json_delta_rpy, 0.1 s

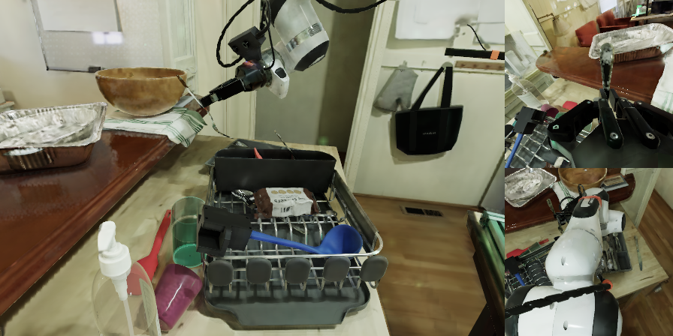R 786 21 278, 49 80 -36, 76 -59 -27, 10. Camera 396 604 454, 36 -82 -45, -91 -42 4

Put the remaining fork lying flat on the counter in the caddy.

{"arm": {"position": {"x": -0.4, "y": -0.1, "z": -0.1}, "grip": 0.00}}
